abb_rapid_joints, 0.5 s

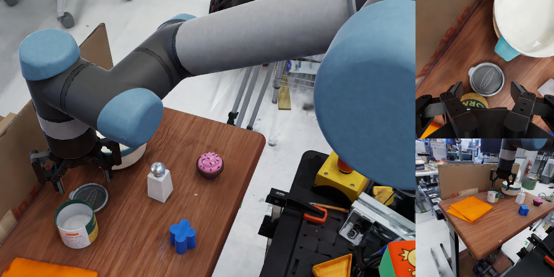R joints -189 -47 80 -126 -92 39, 740 9 61, 5 -4 -100, -75 -67 -1, 69. Camera 330 418 764, 27 -61 -74, -92 -40 0
MoveAbsJ [-189.2,-46.8,80.4,-126.4,-91.7,39.0], vmax, fine, tool0;
g_MoveTo 69.1;

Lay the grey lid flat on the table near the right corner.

MoveAbsJ [-189.0,-45.7,80.5,-127.3,-91.8,36.7], vmax, fine, tool0;
g_MoveTo 74.7;
